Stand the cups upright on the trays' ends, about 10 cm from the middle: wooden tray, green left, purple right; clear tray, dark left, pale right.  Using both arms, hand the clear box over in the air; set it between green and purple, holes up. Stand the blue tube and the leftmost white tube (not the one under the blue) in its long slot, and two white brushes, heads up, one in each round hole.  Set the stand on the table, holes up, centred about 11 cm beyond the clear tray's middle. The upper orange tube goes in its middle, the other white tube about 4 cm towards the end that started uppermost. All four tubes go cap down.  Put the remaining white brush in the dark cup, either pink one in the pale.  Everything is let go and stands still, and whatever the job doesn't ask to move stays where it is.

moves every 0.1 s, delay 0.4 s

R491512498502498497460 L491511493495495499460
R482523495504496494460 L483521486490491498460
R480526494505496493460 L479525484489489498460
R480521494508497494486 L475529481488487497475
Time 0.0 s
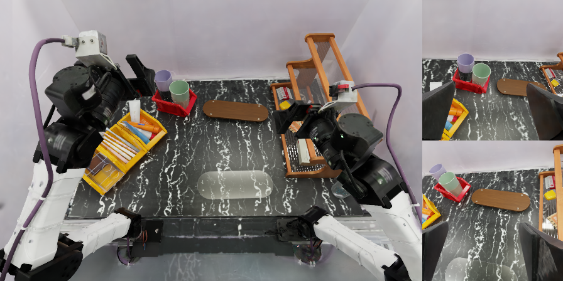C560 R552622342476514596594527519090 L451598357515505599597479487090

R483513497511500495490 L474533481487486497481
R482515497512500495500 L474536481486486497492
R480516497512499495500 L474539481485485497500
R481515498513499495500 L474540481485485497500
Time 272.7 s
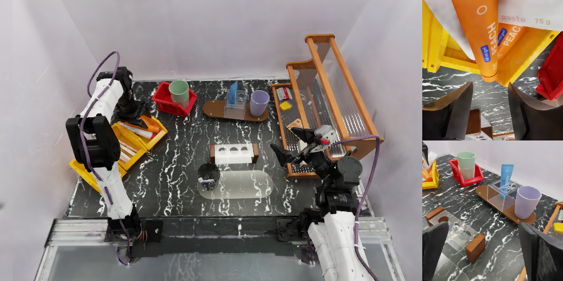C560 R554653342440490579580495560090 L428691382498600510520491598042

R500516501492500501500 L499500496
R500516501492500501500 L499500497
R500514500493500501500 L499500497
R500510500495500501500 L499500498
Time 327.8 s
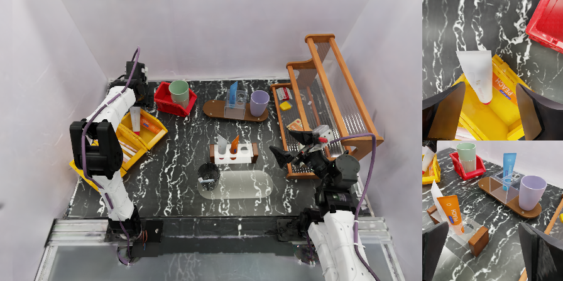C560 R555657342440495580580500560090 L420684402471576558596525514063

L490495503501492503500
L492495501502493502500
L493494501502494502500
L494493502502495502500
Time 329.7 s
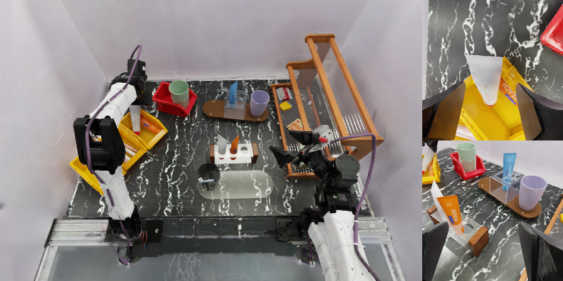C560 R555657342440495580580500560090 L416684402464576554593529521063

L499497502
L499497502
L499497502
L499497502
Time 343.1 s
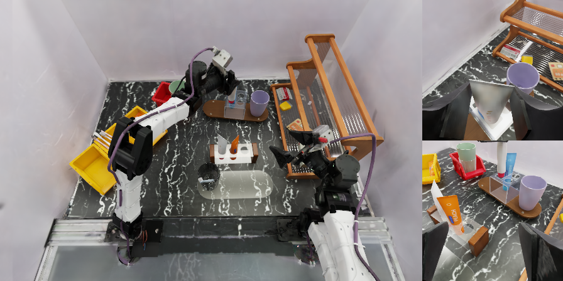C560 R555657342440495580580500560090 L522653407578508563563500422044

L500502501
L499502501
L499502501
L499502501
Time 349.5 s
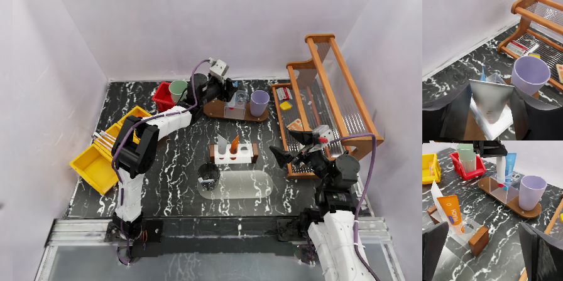C560 R555657342440495580580500560090 L520664409571506570570493429044

L500505500
L501506500
L501504500
L500502501
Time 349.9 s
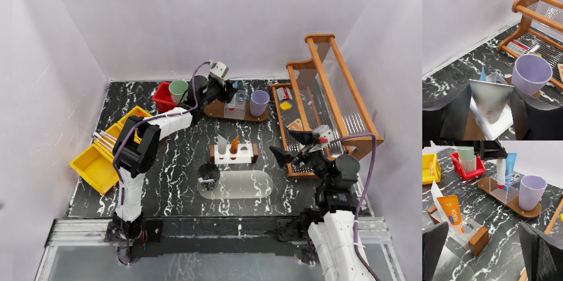C560 R555657342440495580580500560090 L520666409571505570570493429044

hold
L499498501
L499498501
L499498501
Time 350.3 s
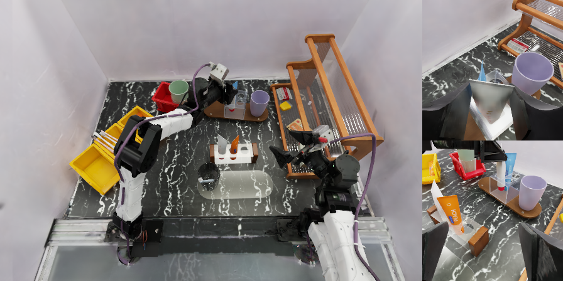C560 R555657342440495580580500560090 L520668409571506570570492429044

hold
L500501501
L500504501
L500507501
L500510500
L501510500
L501509500
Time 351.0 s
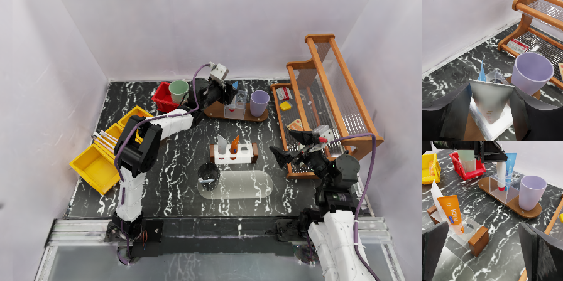C560 R555657342440495580580500560090 L520667409571505570570492429044

L501507500
L500505500
L500503500
L500503500
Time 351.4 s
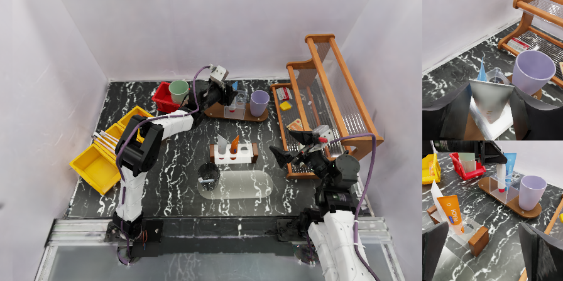C560 R555657342440495580580500560090 L520670409571504570570492429044

L500503500499500500514
L500503500499500500512
L500503500499500500511
L500505500
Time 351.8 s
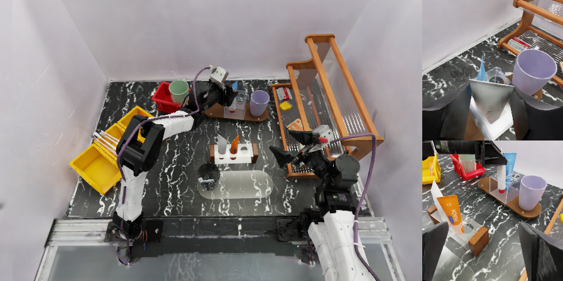C560 R555657342440495580580500560090 L520670409571504570570492429044

L500507499
L500507499
L500507499
L500507499
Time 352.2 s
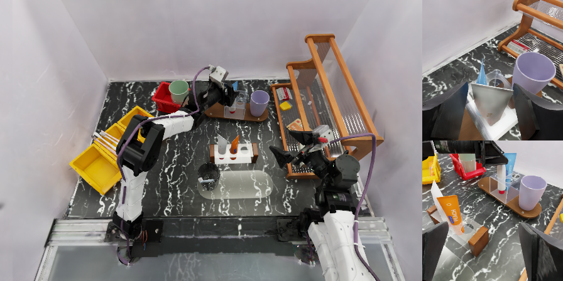C560 R555657342440495580580500560090 L520669409571502570570492429055

L490502490
L480497480498500502500
L478494478
L472473477501499501500
L468458480503498500500
L469463483503498500500
L463474498498494505500
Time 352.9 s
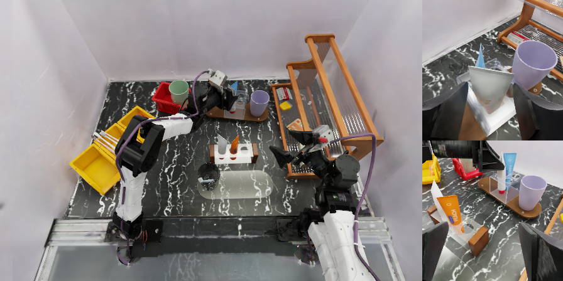C560 R555657342440495580580500560090 L518676404571509570570490430055

L461488511494490511500
L465501514491490512500
L461498519490488515500
L458492520491486516500
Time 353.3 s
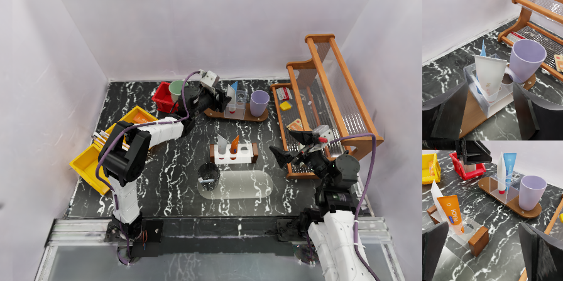C560 R555657342440495580580500560090 L510664400569504572572491431055

L463488517493488514500
L458489517492486516500
L455495517490485517500
L460495514491488515500
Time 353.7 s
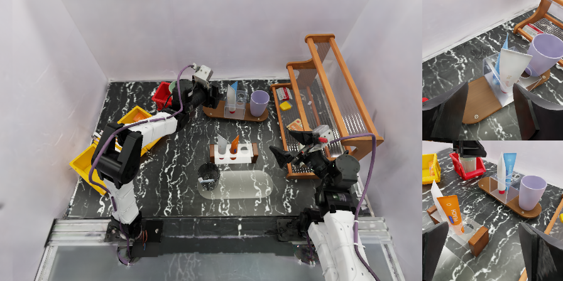C560 R555657342440495580580500560090 L501666405560519578580492440055

L458501515491487515481
L460514513489488516481
L462521513488489516486
L471519509490492513500
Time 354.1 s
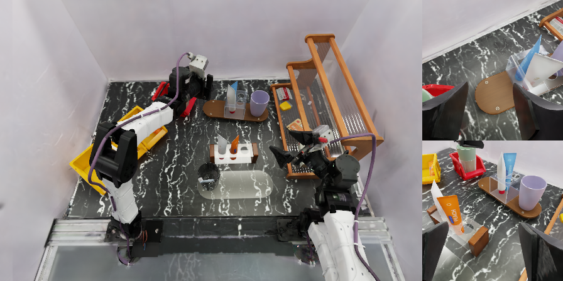C560 R555657342440495580580500560090 L492661412547528584587498451055

L474519506491493511500
L477516504492494510500
L479512505494495509500
L480511506495496508500
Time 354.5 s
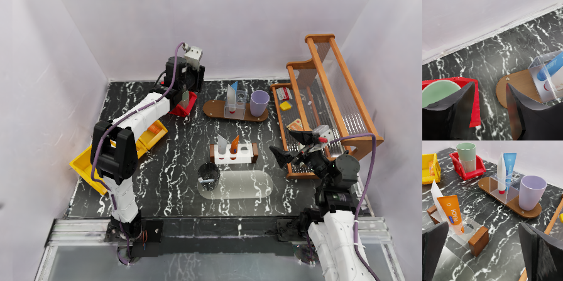C560 R555657342440495580580500560090 L483663416535538586592504461036

L481510505495496508500
L484507503496497506500
L486506503496498506500
L485505503497498506500
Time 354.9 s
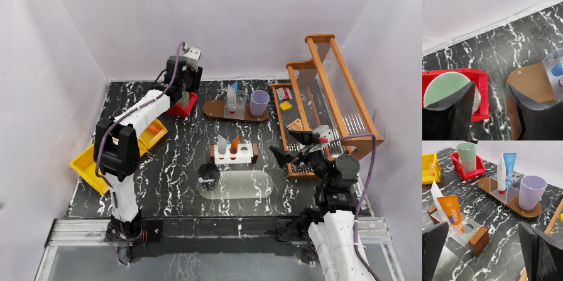C560 R555657342440495580580500560090 L479667417529544585593507465036

L484505504497497506500
L485505504497497506500
L487504503497498505500
L490502502497499505500
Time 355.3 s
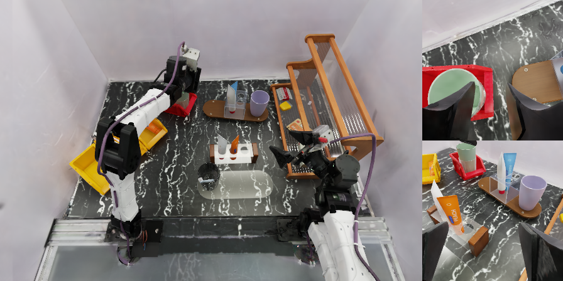C560 R555657342440495580580500560090 L477668418525546585594509467036

L490501501498500504500
L491501500498500504500
L491501500498500504500
L491501500498500504500
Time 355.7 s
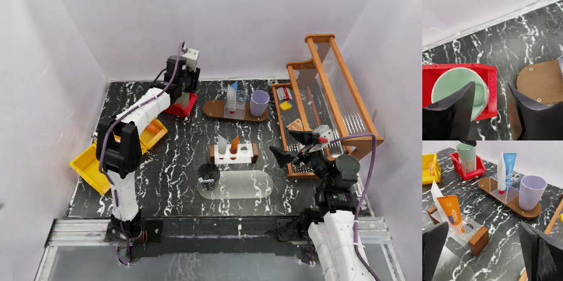C560 R555657342440495580580500560090 L476670419523548585595510469036

L491501500498500504500
L491501500498500504500
L491501500498500504500
L491501500498500503500
L492501500498500503500
L495500500
hold
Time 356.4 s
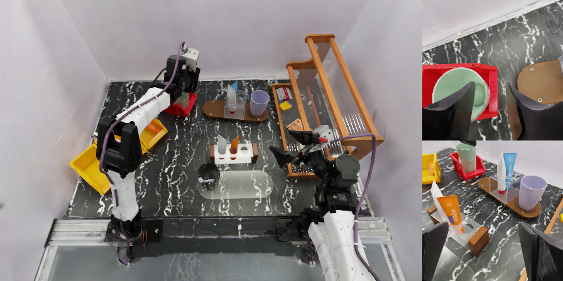C560 R555657342440495580580500560090 L475670419522548585594511469036

hold
hold
hold
L498509502
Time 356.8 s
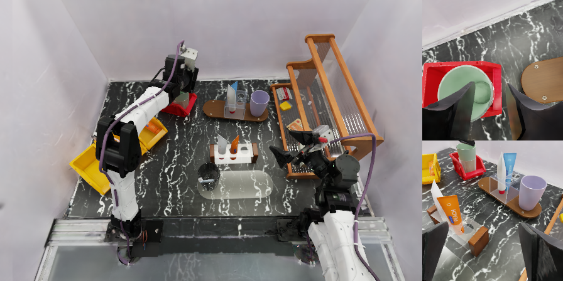C560 R555657342440495580580500560090 L474670419521550584594512469036

L497518504
L498527506
L499533507
L500531505
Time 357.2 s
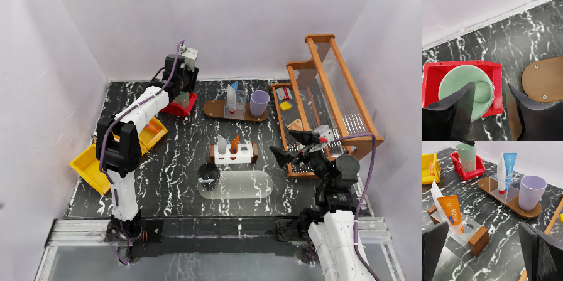C560 R555657342440495580580500560090 L474670419521550584594513469036

L501525505
L501513504
L501505503503500499500
L501503501
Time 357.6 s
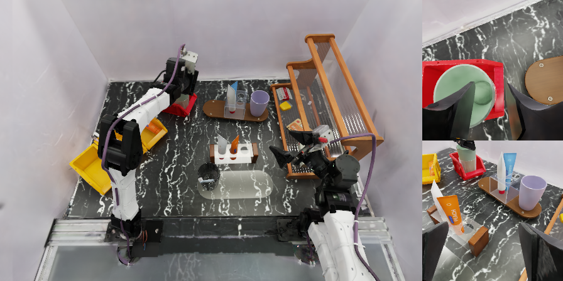C560 R555657342440495580580500560090 L473679421520552583594513469036

L500504500
L500505500
L500505499
L500505499500500499464
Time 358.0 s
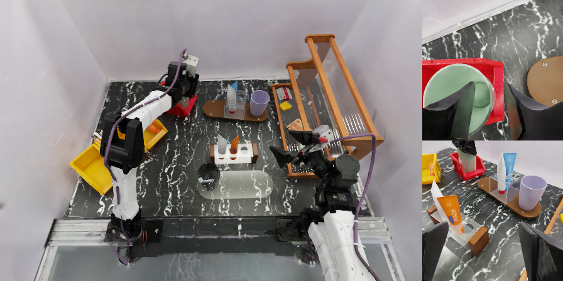C560 R555657342440495580580500560090 L473680422520551584594513469036

L500505499500500499464
L500505499500500499477
L500505499500500499495
L500505499500500499495
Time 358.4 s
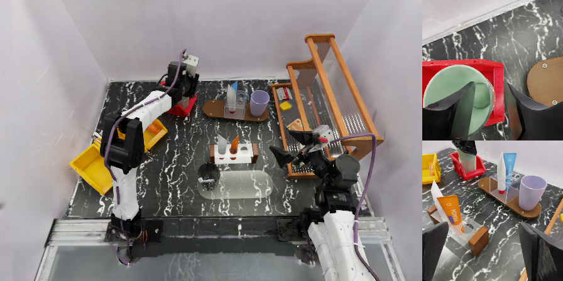C560 R555657342440495580580500560090 L473680422520551584594513469023

L500505499500500499495
L500505499
L500505499
L500494497
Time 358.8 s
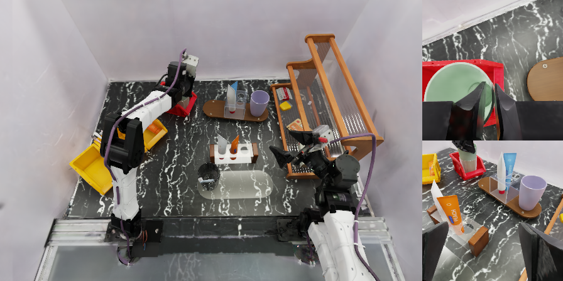C560 R555657342440495580580500560090 L473680422520551584594513469006

L499482495
L499469494
L499457495
L500445496
L501436497
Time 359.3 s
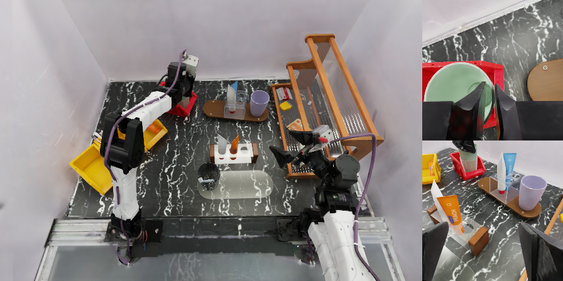C560 R555657342440495580580500560090 L473680422520549585594513469006

L501436496
L501439494
L508439490500504499495
L515438488500507499495
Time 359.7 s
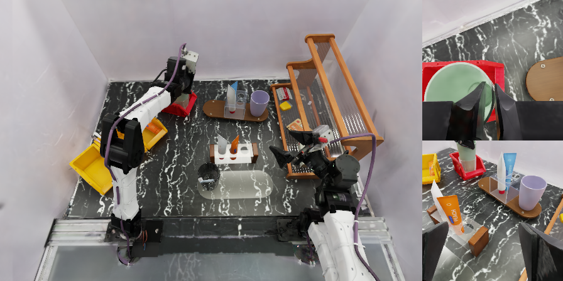C560 R555657342440495580580500560090 L473671422520552583594513469006

L529454484498513500495
L539473479497517501495
L544490476495520502495
L550503474495523502495
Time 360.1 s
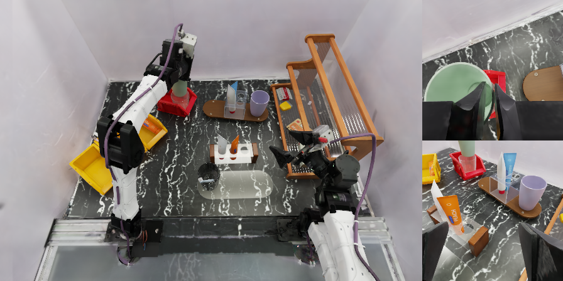C560 R555657342440495580580500560090 L474652423521548585594513469006

L552504476497524501495
L547502478500522500495
L546505480501522499495
L546512481502522499495
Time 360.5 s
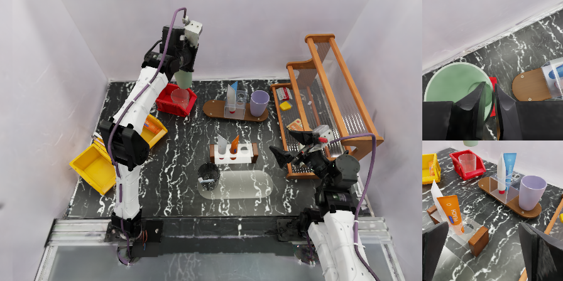C560 R555657342440495580580500560090 L484646419533550580589512456006

L547515483503522499495
L537503488505517498495
L534500490507515496495
L531507493507513496495
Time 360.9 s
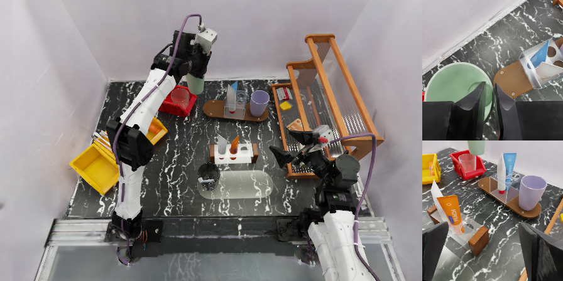C560 R555657342440495580580500560090 L495653414546554571580510440006

L528515493506512497495
L524510493507510496495
L522499497509509495495
L518494499510507495495
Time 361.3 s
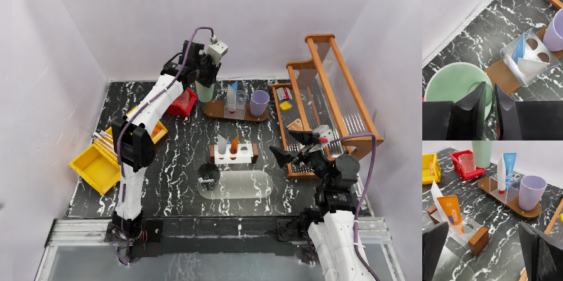C560 R555657342440495580580500560090 L503663411555555563571509430006

L515483500510506495495
L514480500510505495495
L513481498508505495495
L512484497507504496495
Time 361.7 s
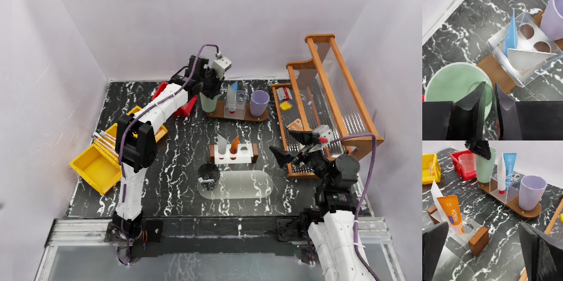C560 R555657342440495580580500560090 L506676409557557559568508427006

L510486495505504497495
L509486493504504497495
L509489492503504498495
L508492491502504498495
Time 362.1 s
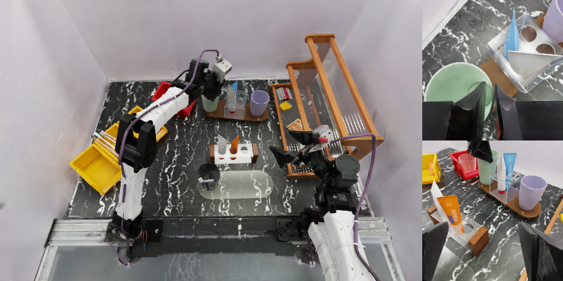C560 R555657342440495580580500560090 L507677411559553561567510426006

L508494491501504499495
L508495490501504499495
L507495490500504499495
L507495490500504499495
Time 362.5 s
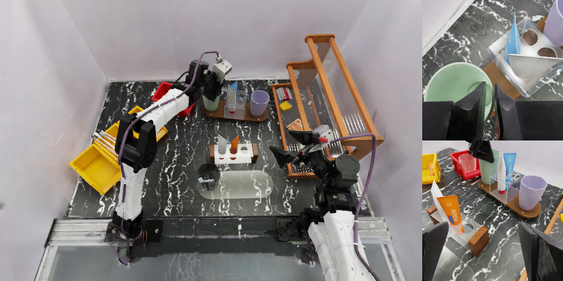C560 R555657342440495580580500560090 L507677412560550562567511427006

L507495489499504500495
L507495489499504500495
L506495489499503500495
L507495489499503500495
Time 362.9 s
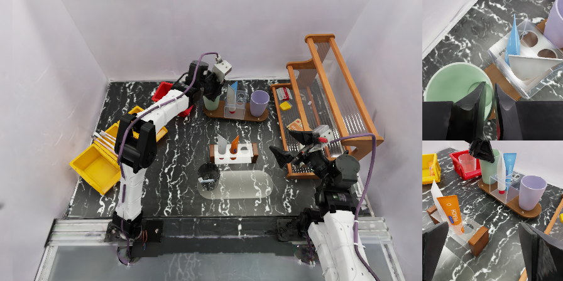C560 R555657342440495580580500560090 L507677412560549563567512427006

L507495489499504500495
L507495489499504500495
L507495489499504500495
L507495489499504500495
L507495489499504500495
L506495490499503500495
L506495490
L504495492
L503495494
L501495495
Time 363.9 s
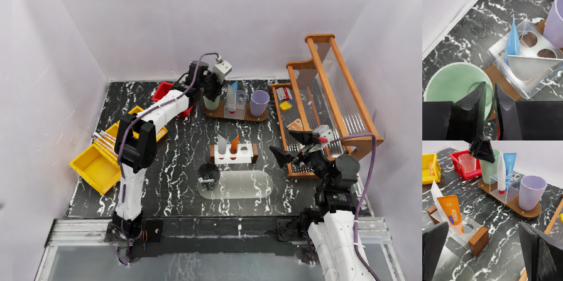C560 R555657342440495580580500560090 L508677412561549562566512426006

L501495495
L501495495
L501495495
L501495495
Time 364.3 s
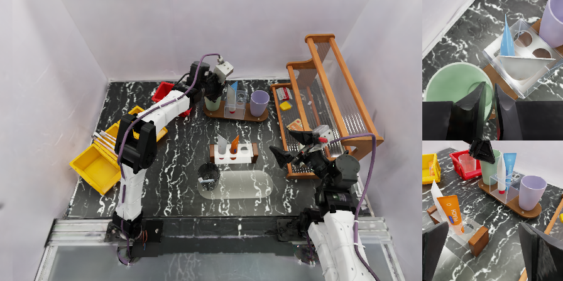C560 R555657342440495580580500560090 L509677411562549561565512425006

L501495496
L500495497
L500495500
L499496501
L499495502
L499495502
L500495502501499499530
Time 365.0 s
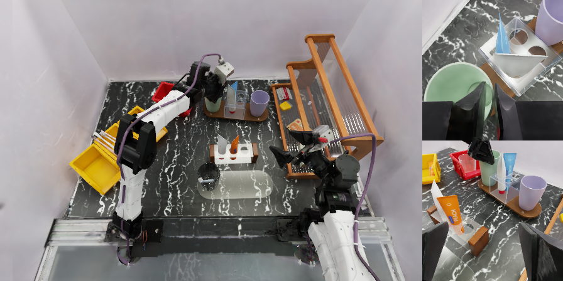C560 R555657342440495580580500560090 L509677409562550560564511424006

L500495502501499499530
L500495502501499499526
L499494503
L499494504
L499494504
L499494504
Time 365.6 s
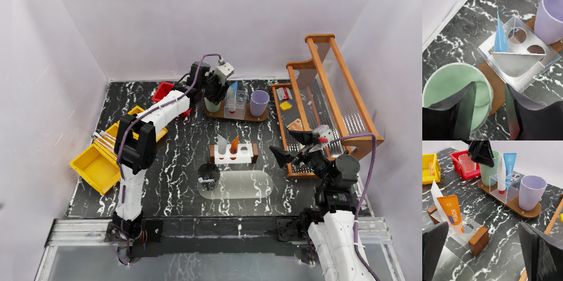C560 R555657342440495580580500560090 L509677409562551559564511424035

L495478500
L491463496
L481450496501497498500
L473440499502495497500
L464450508502491495500
L454468516500487494500
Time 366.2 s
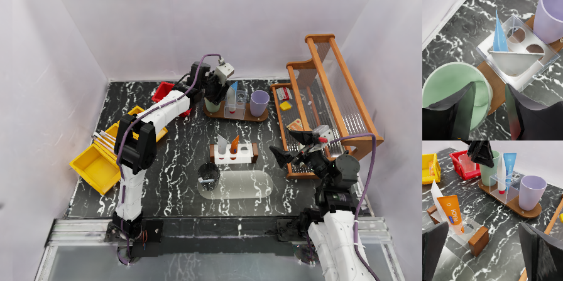C560 R555657342440495580580500560090 L509677407562552559564510423035

L448486521497484494500
L462499518496488496500
L464507516495488496500
L463508516496487496500
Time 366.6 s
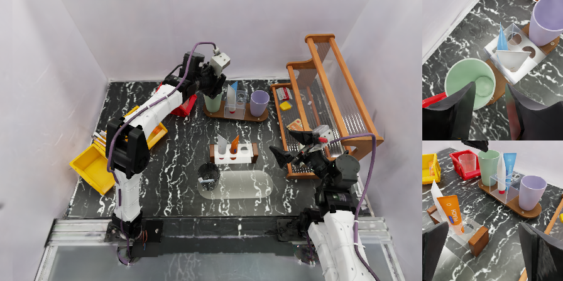C560 R555657342440495580580500560090 L502661407561548563567510427035

L456508518496485495500
L451509522497484494500
L449508525499483494500
L452509525501483493500
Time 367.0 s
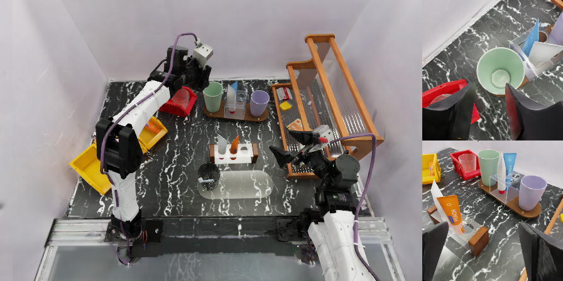C560 R555657342440495580580500560090 L491661411556549567575504434035

L468503520502488495500
L470505520503488495500
L468507522504488495500
L466513523503487496500
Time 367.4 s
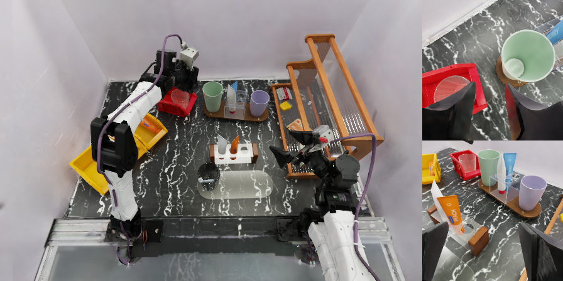C560 R555657342440495580580500560090 L477668414548553570584497445035

L462516523503486496500
L465514523503487497500
L470516522503489497500
L477513519502491498500
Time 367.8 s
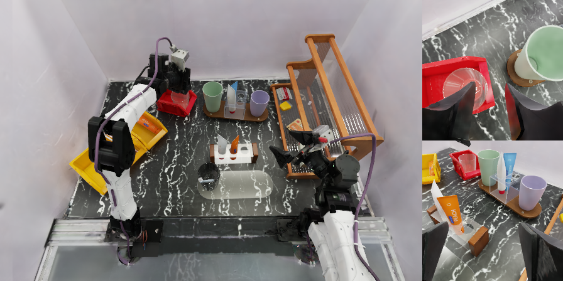C560 R555657342440495580580500560090 L470673416544552573588492453035

L479514518502492498500
L481517517501492499500
L481521516500493499500
L481522516500493500500
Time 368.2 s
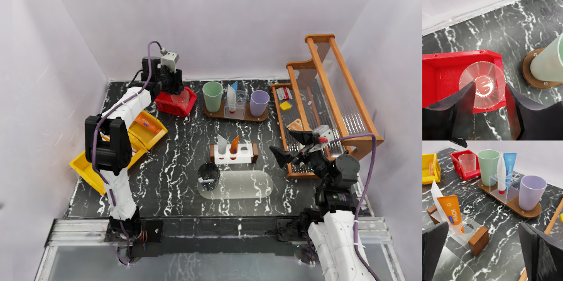C560 R555657342440495580580500560090 L462674419539550577591490460035

L481522515500493500500
L482522514500493500500
L483521514500493500500
L482520515500493500500
